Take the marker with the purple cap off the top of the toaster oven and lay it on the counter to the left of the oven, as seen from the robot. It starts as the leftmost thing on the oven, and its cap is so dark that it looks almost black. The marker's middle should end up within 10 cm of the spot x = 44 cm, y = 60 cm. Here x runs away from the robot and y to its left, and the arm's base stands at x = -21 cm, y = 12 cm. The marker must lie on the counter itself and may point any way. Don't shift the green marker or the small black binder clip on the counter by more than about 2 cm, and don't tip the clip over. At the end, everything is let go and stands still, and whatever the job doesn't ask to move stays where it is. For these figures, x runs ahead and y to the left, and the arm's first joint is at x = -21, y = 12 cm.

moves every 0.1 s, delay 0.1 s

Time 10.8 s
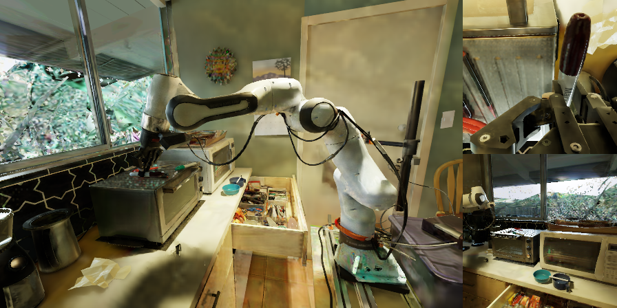C513 R422549406461591510473499404018e567504407

R501501467
R501506466
R500511466500499501490
R500515461500498501490
R500513470
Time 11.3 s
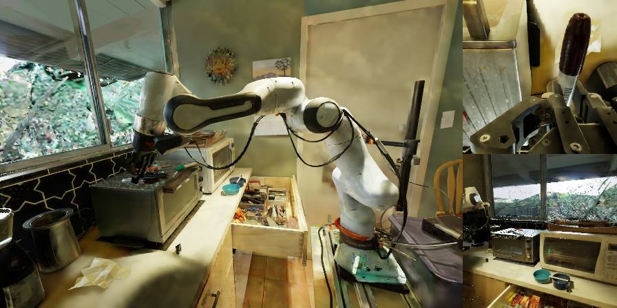C513 R423551390461592509476500403018e566505403

R500516469
R499520468500498502490
R499524464500498502490
R498520471500498503490
R498523472500498503490
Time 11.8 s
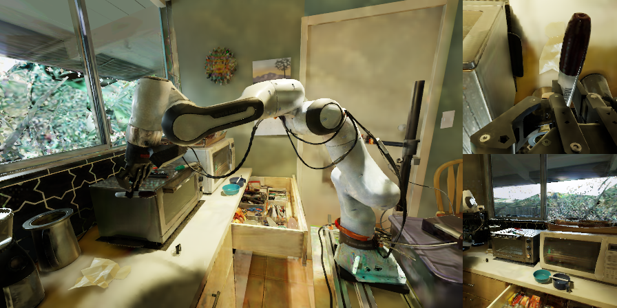C513 R424559377462592509478501402018e565506400

R498527472500498503490
R498532469499497503490
R498525475499498503490
R498528477499498503490
R499531478499497503490
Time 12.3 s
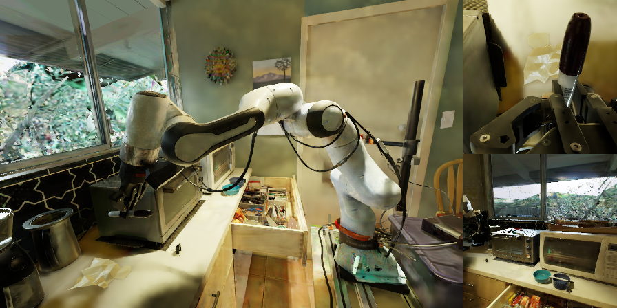C513 R424568369462592508481501402018e564508397

R499537476499497503490
R499529480499498503490
R500532481499498502490
R500534482499497503490
R500540481499497503490
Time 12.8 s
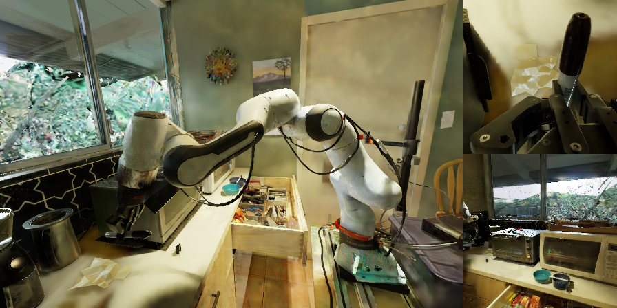C513 R424581361462592507485501401018e561510395

R499531485499498503490
R500534487499498502490
R499536488499498503490
R499541488499498503490
R499532490499498503490
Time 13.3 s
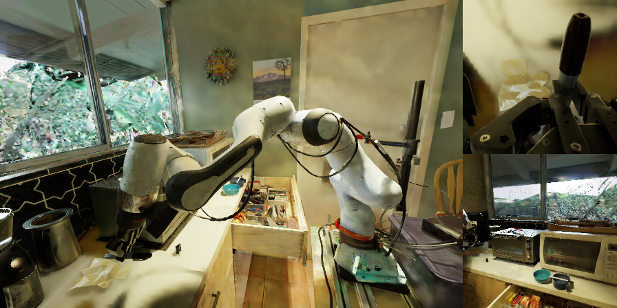C513 R424595357462592506488501401018e559514394

R500534491499499503490
R499536493499500503490
R500539493499500503490
R499533494499500503490
R499529495499500503490
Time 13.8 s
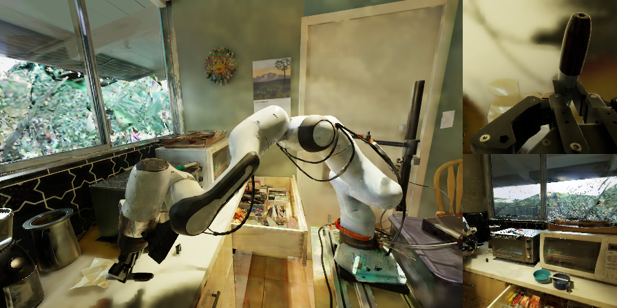C513 R424610355463593506488502401018e555518393

R499524496498500503490
R499521497498500503490
R500518497498500503490
R500515497499500503490
R500512497499500503490
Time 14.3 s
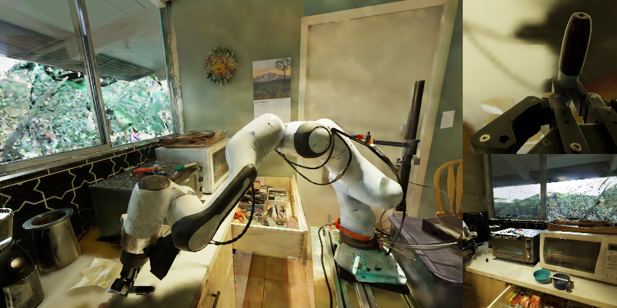C513 R424618354463593506489502401018e553521392

R500510496499500503490
R500509496498500503490
R500509497498500503490
R500509497498500503490
R500507497498500503490
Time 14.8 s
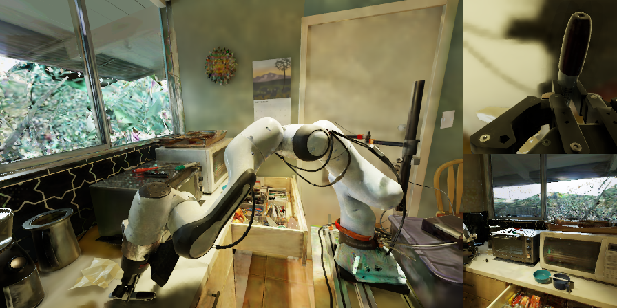C513 R424622354463593506489502401018e552523391

R500504497499500503490
R501501497499500503490
R501500497499500503490
R501499497498500503490
R500499497498500503490
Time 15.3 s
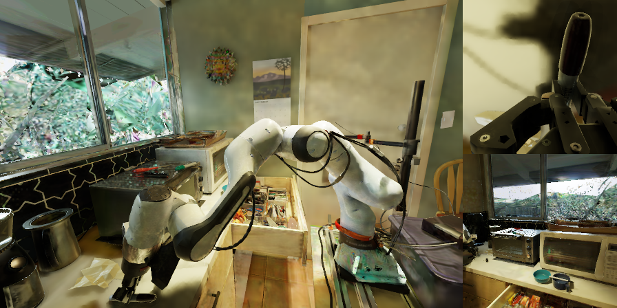C513 R424623354462592506489502401018e551524391

hold
R502499500
R503499501
R503498501
R502497502
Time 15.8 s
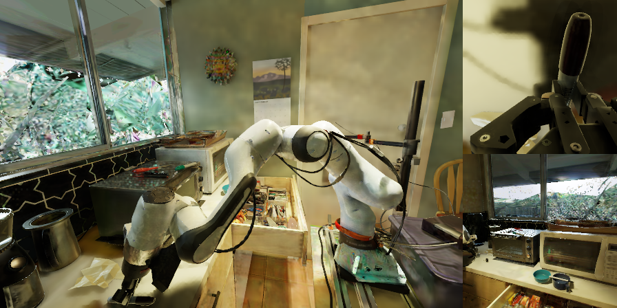C513 R423624353460592505489500401018e552523391

R502497502
R501497501
hold
hold
hold
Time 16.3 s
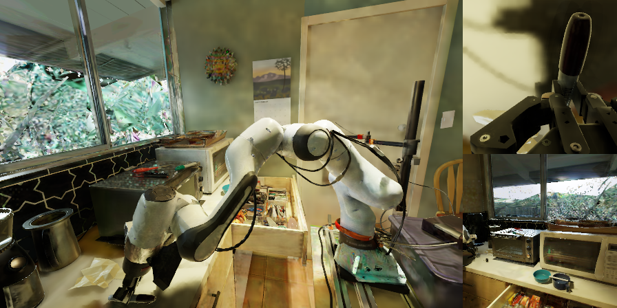C513 R424623353460591505489500401018e552522391

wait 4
R500504499
R500507499
R500508499
R499510499
R498511499
R497511499
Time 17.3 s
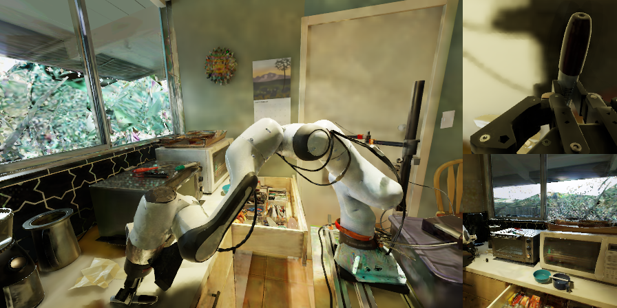C513 R425624354461592505489501401018e552522391

R496512499
R496515499
R496516499
R500500500
hold
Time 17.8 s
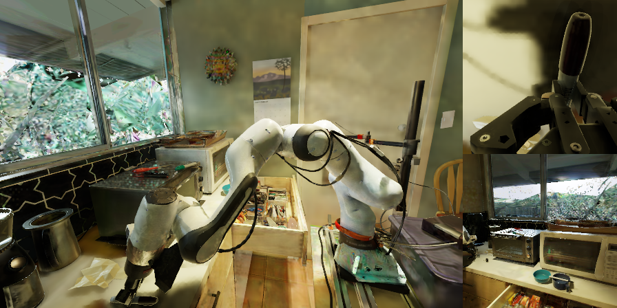C513 R425625354460592505489500401018e552523391

hold
hold
R500500500500500500532
R500500500500500500532
R500500500500500500531
R500500500500500500522
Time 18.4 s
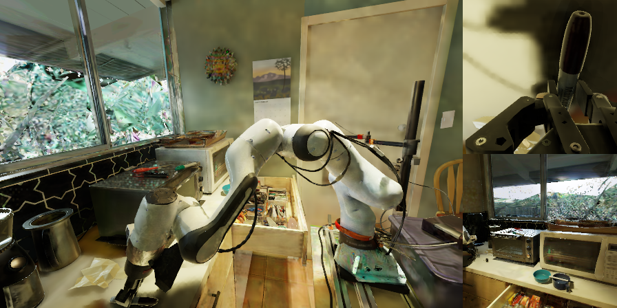C513 R425625354460592505489500401031e552523391

R500500500500500500514
R500500500500500500505
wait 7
R504491499
R508482498
R515468498
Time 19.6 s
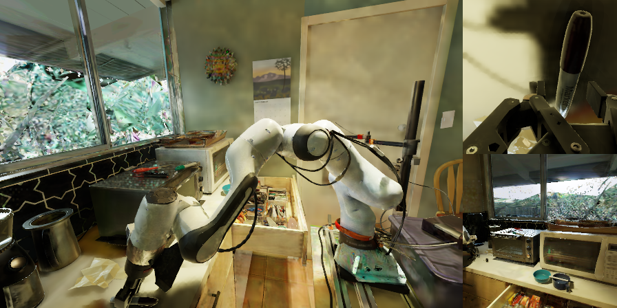C513 R425624354460591505489500401049e554521392

R521457497
R529445496
R536437496
R532453497501500497500
R525473499501500497500
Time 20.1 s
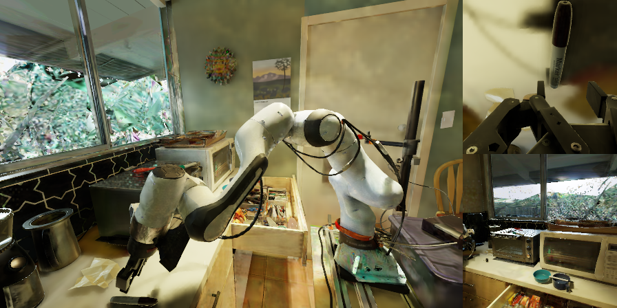C513 R430604352457590505488500401049e561512393

R517493500501500496500
R510504500500500496500
R506507499500500496500
R503505498
R501502498
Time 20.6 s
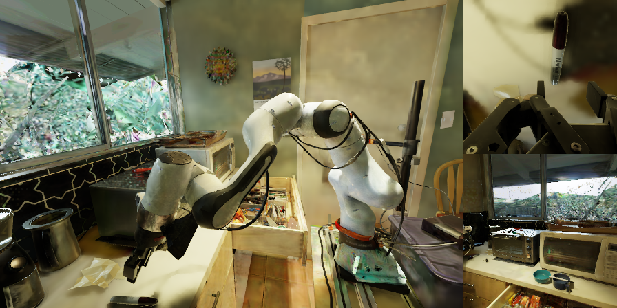C513 R435602353459591505488500401049e565507393

R499501498
R497500498
R496499499
R495499500
R496500500
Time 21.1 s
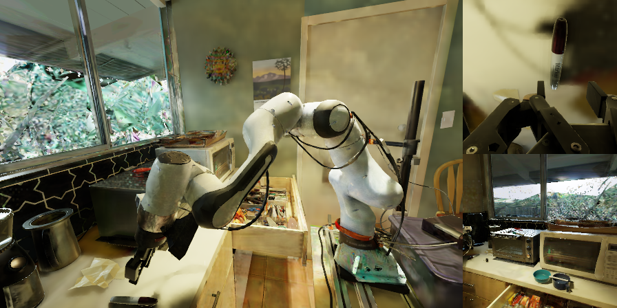C513 R436602353461592505488501401049e565507394

R497501499
R498502499
R499501499
hold
hold
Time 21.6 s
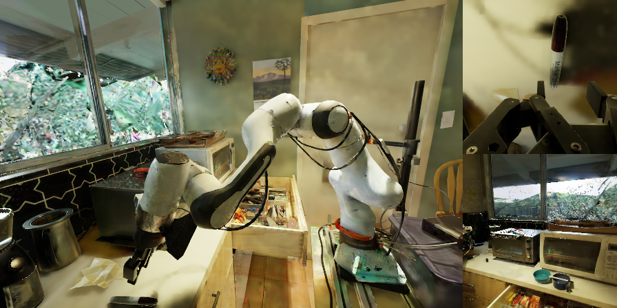C513 R435602353461592505488500401049e565508394

hold
hold
hold
hold
hold
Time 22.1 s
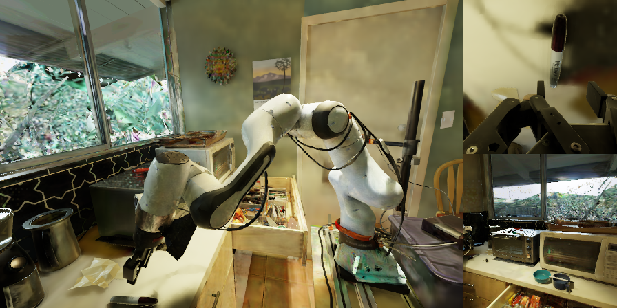C513 R435602352461592505488500401049e564508394

hold
hold
hold
hold
hold
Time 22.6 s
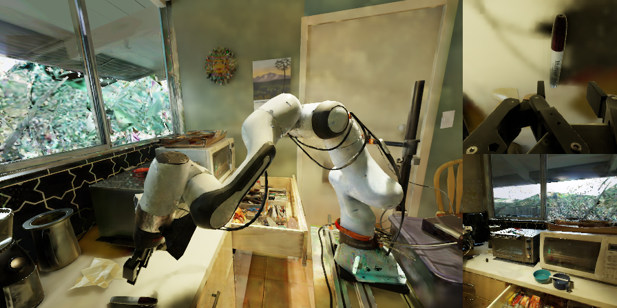C513 R435602352461592505488500401049e564508394

hold
hold
hold
hold
hold
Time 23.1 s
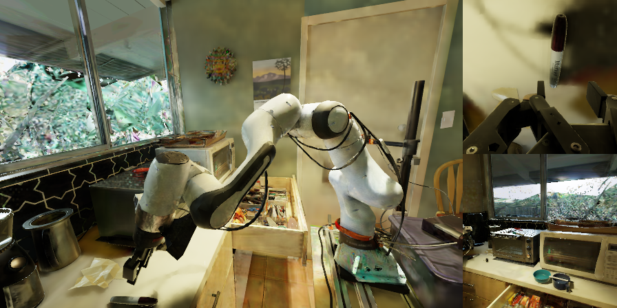C513 R435602352461592505488500401049e564508394

done
